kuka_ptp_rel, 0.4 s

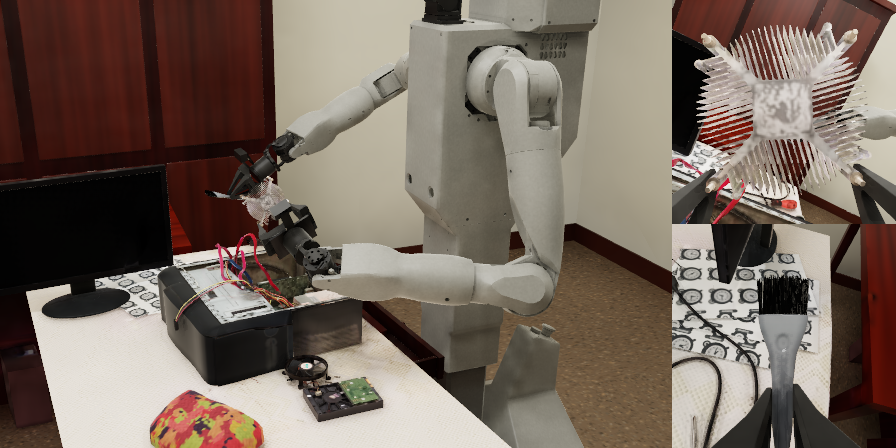R joints 43 -71 -15 112 -58 -15 -8, 504 -482 212, 83 8 -56, 23 -95 19, 13. L joints 4 23 -19 -100 49 21 55, 508 9 304, 19 -95 24, -90 -7 44, 82. Torso joints -203. Base. Head 0 48. Camera 933 1580 881, -32 -88 -34, -94 34 0

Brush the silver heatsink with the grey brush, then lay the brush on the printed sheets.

R: PTP_REL {A1 3.53, A2 4.17, A3 -6.45, A4 2.59, A5 14.28, A6 5.51, A7 10.73}
R: GRIP(0.0)
L: GRIP(69.9)
